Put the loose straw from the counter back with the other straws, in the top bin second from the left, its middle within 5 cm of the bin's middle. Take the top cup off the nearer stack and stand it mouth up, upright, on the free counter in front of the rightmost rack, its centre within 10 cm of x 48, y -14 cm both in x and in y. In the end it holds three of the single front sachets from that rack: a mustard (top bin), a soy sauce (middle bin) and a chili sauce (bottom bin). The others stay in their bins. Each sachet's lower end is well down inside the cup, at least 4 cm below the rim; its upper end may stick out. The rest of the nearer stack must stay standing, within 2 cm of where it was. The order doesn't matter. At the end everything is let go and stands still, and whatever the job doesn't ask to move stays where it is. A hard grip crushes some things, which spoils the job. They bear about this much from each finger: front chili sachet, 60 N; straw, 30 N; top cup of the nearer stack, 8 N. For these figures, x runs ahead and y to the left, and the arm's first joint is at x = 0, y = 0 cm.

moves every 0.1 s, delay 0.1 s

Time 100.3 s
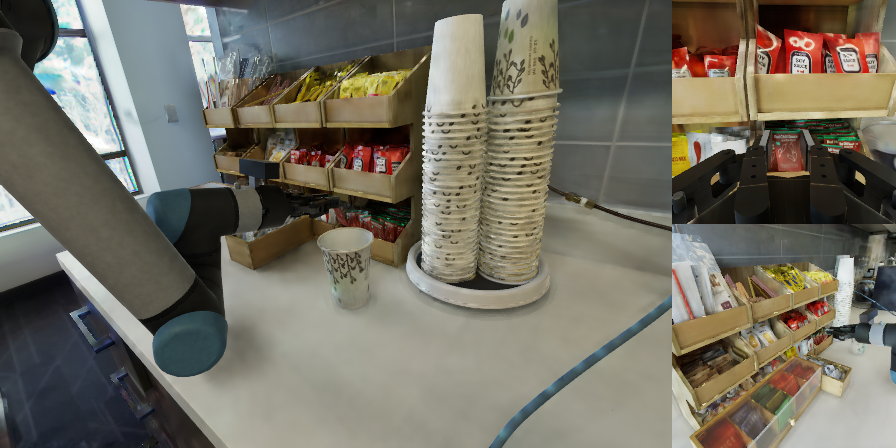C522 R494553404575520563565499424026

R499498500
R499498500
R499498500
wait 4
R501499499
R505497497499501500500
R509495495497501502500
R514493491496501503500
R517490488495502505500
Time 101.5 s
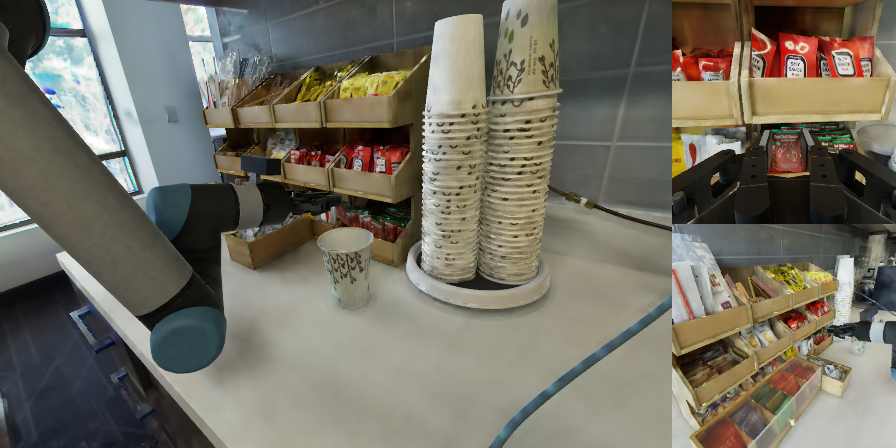C522 R496551402575523562564498423026

R519488484494502506500
R520486482493503507500
R519484478493502507500
R517483476493502508500
R514481473493502509500
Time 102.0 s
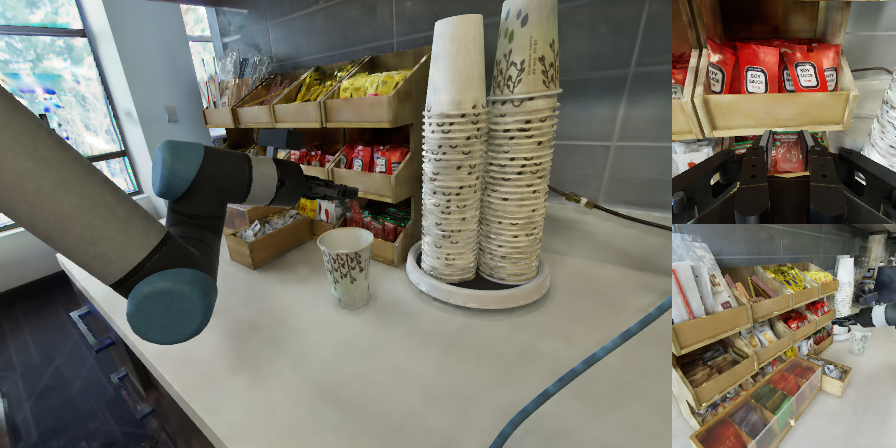C522 R504545393573538556562497421026

R511481472493502509500
R507480471493502509500
R503481471493502509500
R499481471494502509500
R495482472495501509500
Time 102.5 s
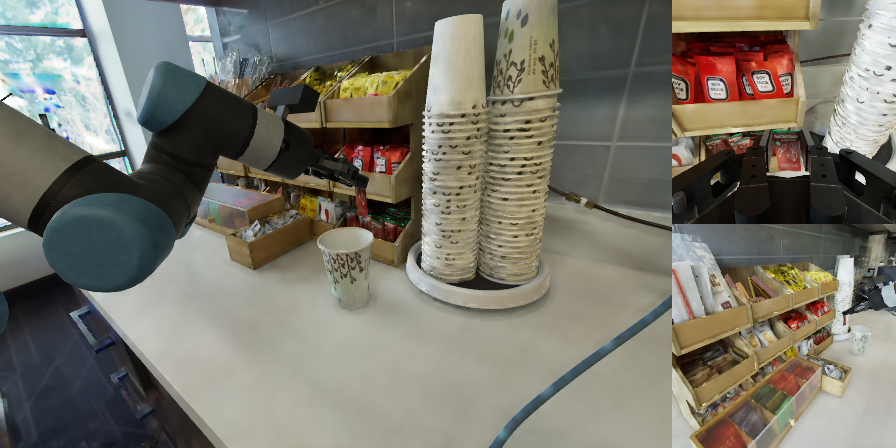C522 R506537380568555549560497420026

R492483474495501508500
R491484477496501508500
R491486480497501506500
R492489484498500505500
R493492488498500504500
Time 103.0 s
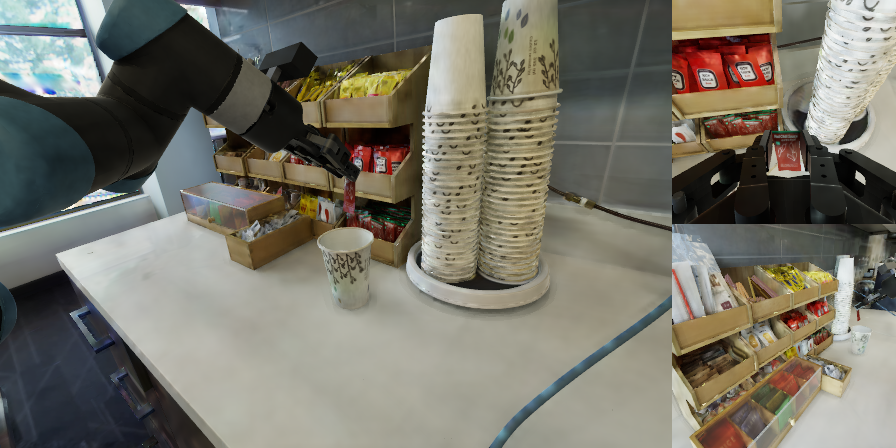C522 R502531370562565545559499419026

R495495493499500503500
R498497497
hold
hold
hold
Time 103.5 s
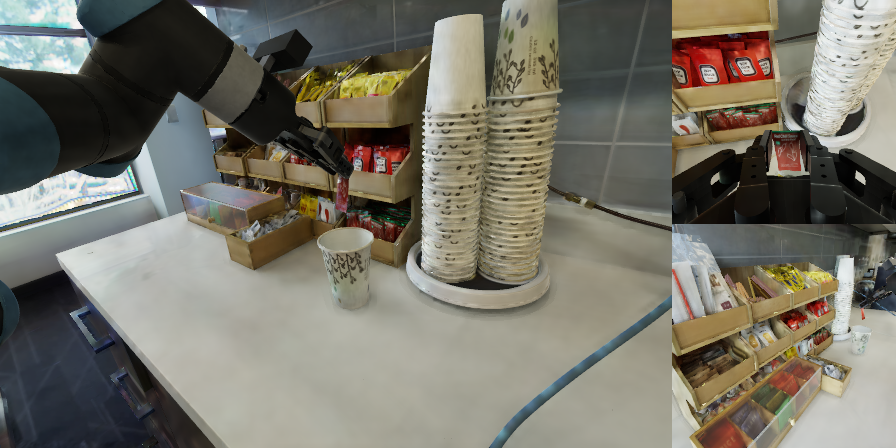C522 R500530369560567544559500419026

hold
R505529500498500503500
R509583501494500507500
R507605501493500509500
R501569501495500506500
R498521501
R499501501
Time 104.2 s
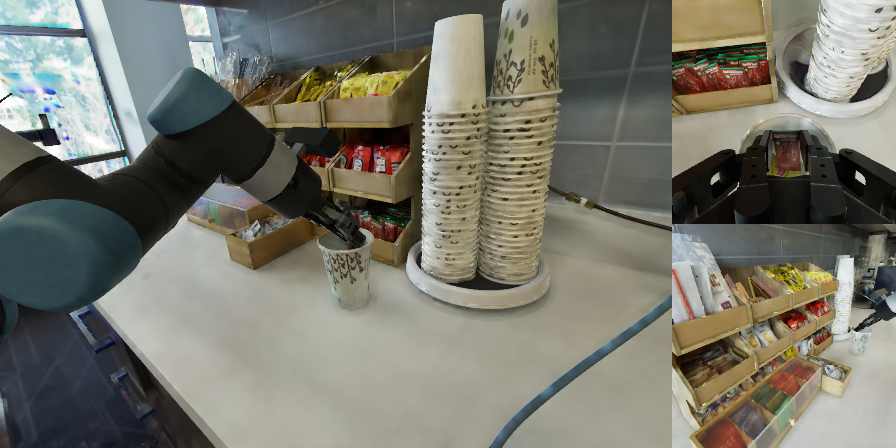C522 R503558369554575539559500419026

hold
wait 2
R499501501500500500506
R499501501500500500506
R499501500500500500505
hold
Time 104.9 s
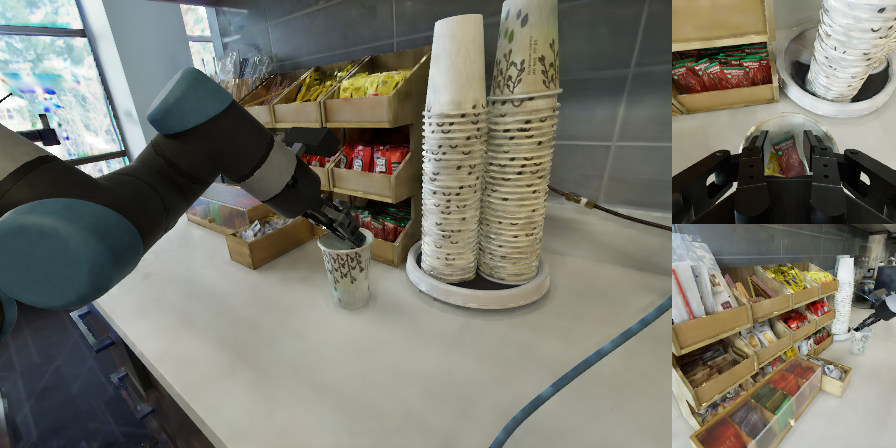C522 R502558369554574539559500419032

hold
hold
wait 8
R499478499502500497500
R494439496506500493500
R490424495507500491500
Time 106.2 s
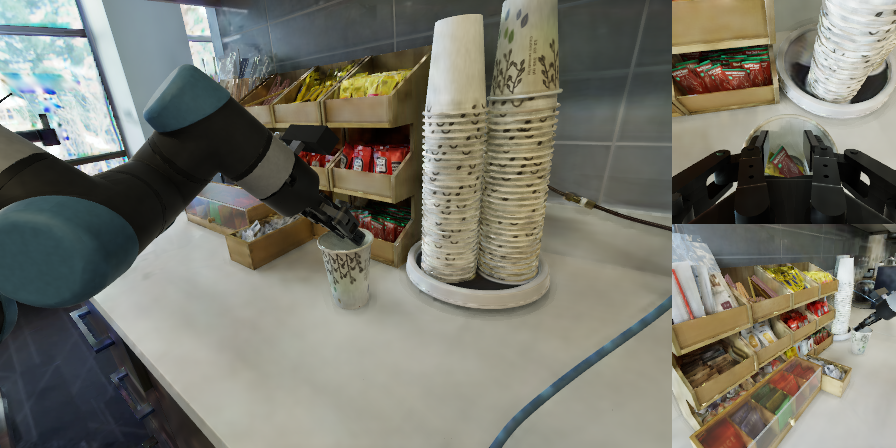C522 R502550368556572541559500419032

R492449496505500494500
R497484499
hold
hold
hold
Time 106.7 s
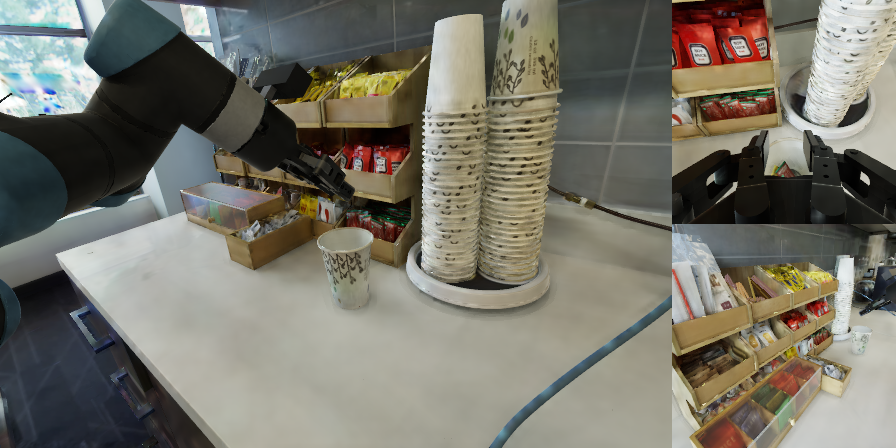C522 R500538368560567544559500419032

R502499502
R507497505501500497500
R514495511503499494500
R520493516505498491500
R523492522507498490500
R524491526508497488500
R523492529509496487500
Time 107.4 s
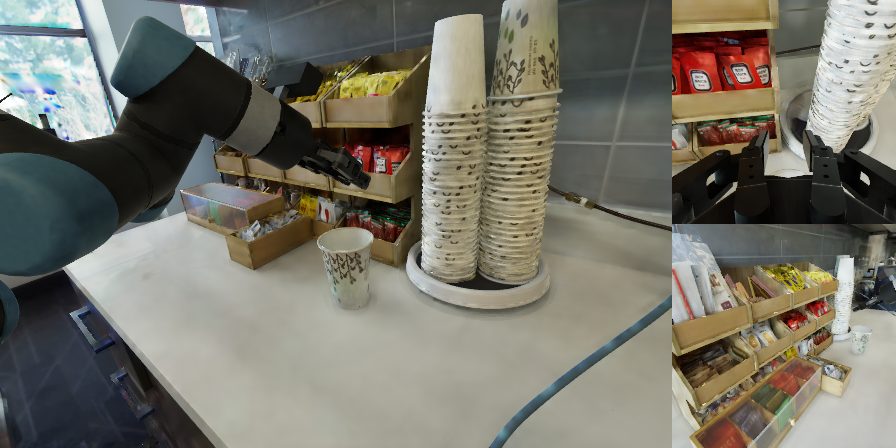C522 R508535375567554550561499421032

R520493530509495486500
R516495531510495486500
R512496531510495486500
R507499529509494487500
R503500527508494488500
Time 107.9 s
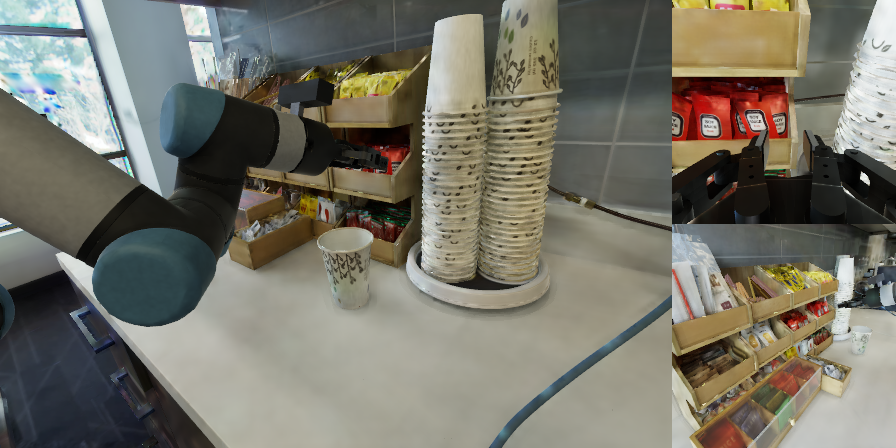C522 R515532388572530562566496425032

R499502524508495490500
R497503520507496491500
R496504515505496493500
R497502509502497496500
R499501505
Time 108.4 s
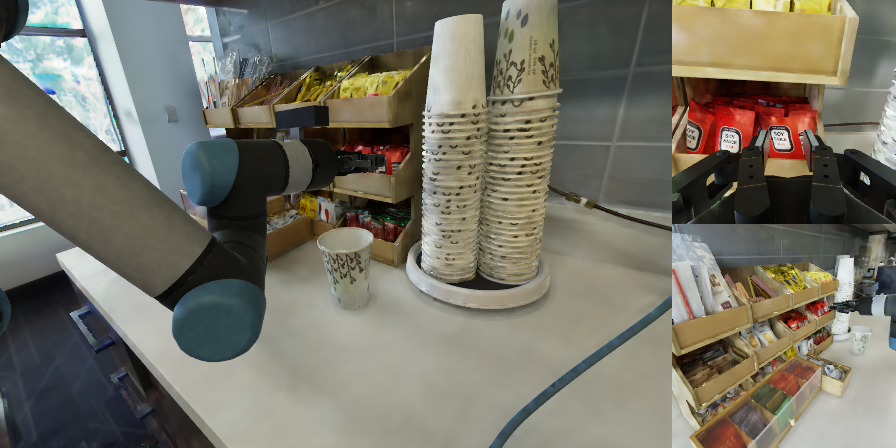C522 R514534396571515569570493429032

R500500502
hold
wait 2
R502501503500500499514
R504502505500500500514
R505502505500500500513
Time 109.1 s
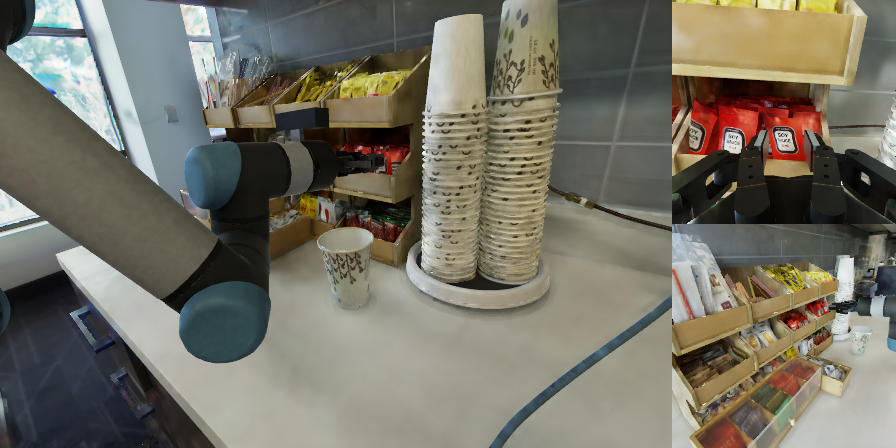C522 R515534397571514569571493429045

R505502504
R505502504
R504502504
R503502503
R503502503
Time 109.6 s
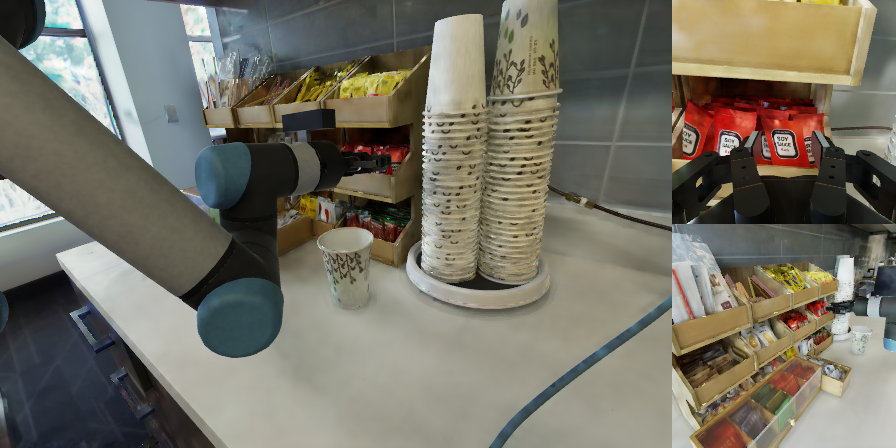C522 R517534399571514569571493430046

R503502503
R503502503
R503502502
R503502502
R502501502
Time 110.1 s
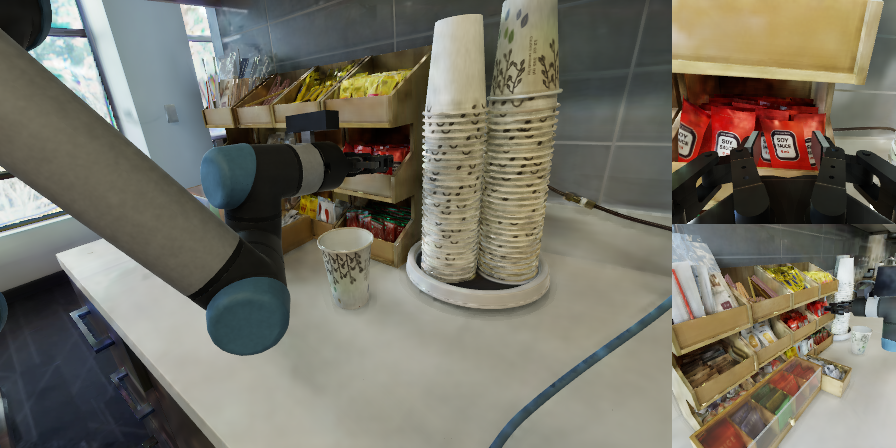C522 R518535400571514569571493430046

R502501502498500500500
R502500502495501500500
R503500502493501501500
R502498502493501501500
R502498501495500500500
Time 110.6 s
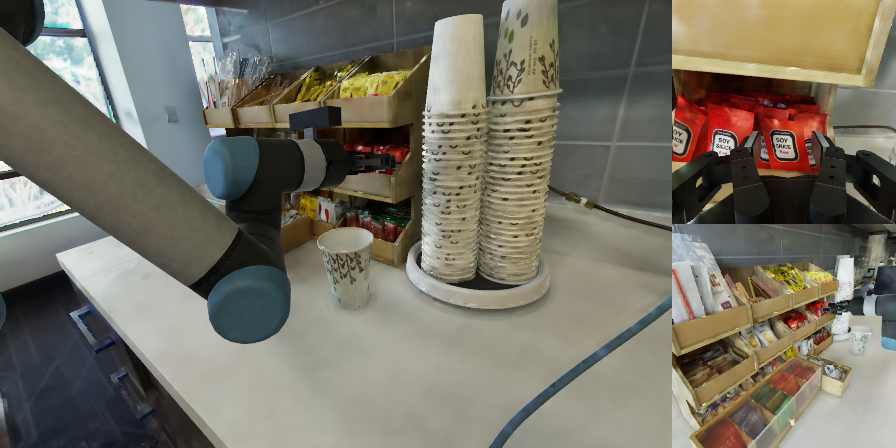C522 R519536401571520567570489430046

R501497500490500502500
R502497500485500505500
R500496500482501510500
R500496500483501512500
R499496500484501513500
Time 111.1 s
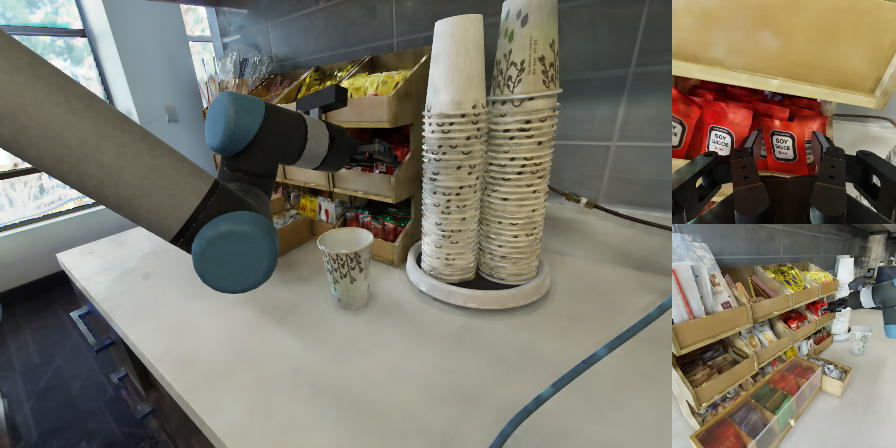C522 R520536401568542560571482432046

R499496500484501513500
R499496500490501508500
R499496500496500503500
R500498500
R500498500
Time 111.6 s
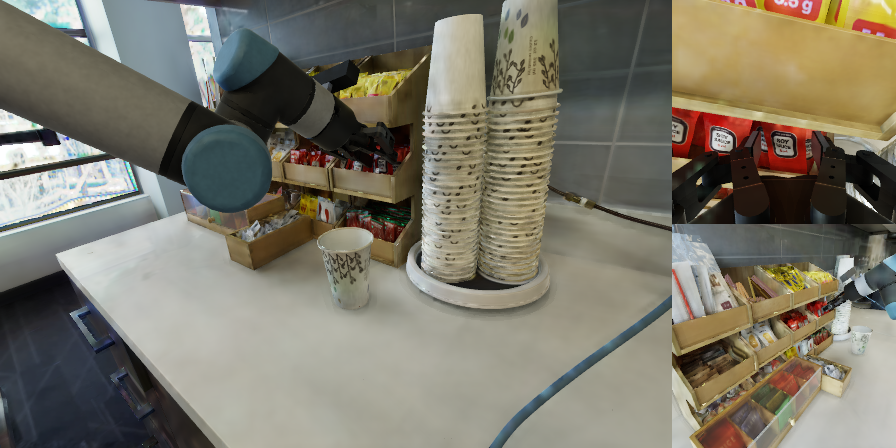C522 R519535401562557553573482434046

hold
hold
R500499499500501500493
R500499499500501500493
R500499499500500500494
hold
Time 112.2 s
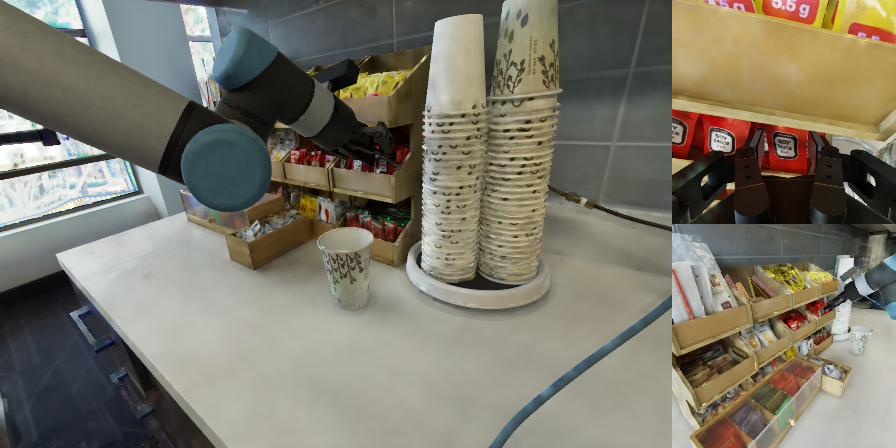C522 R519535401562557553573482434039

hold
hold
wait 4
R497495498505500495500
R496490496511500490500
R494489494515500485500
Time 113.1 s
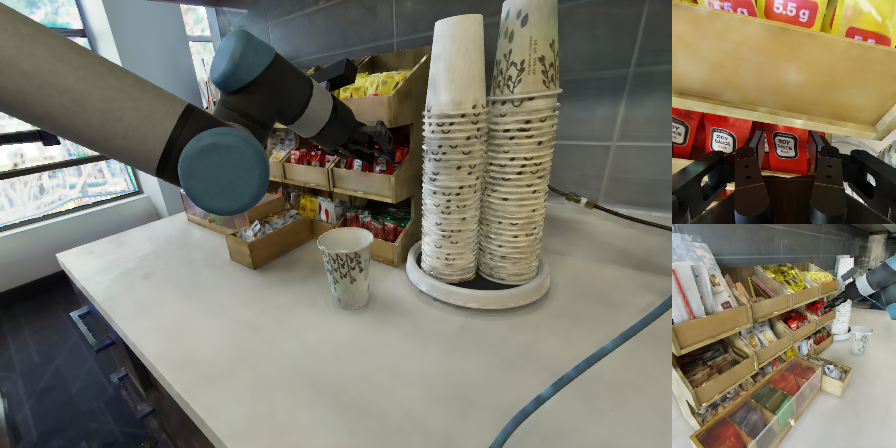C522 R518532400567547558571481433039

R494492494515500485500
R493495493515500485500
R494495493515500486500
R494496492515500486500
R495496493515500486500
